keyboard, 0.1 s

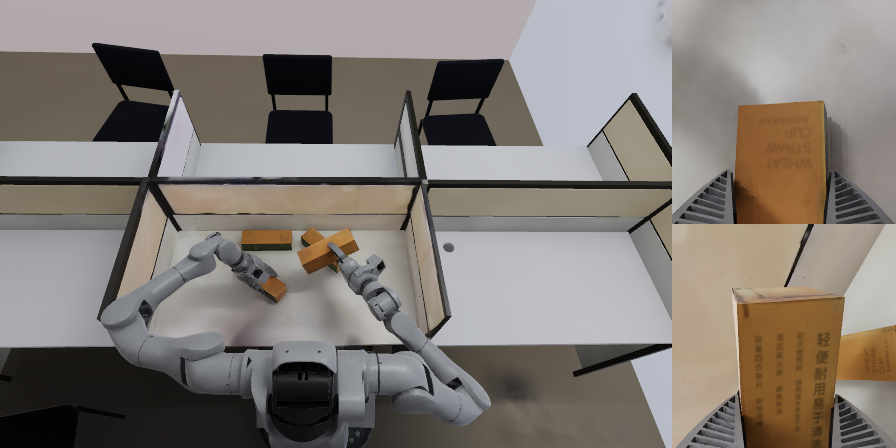R 28 1213 622, -42 52 74, 39 85 -36, 69. L -227 1378 571, 33 94 2, -55 21 -81, 72. Camera 1434, 2 85 52, 100 -3 0

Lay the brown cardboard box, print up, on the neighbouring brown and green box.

R> a6 f18 w13 i1 e5 j3 x5 L> x6
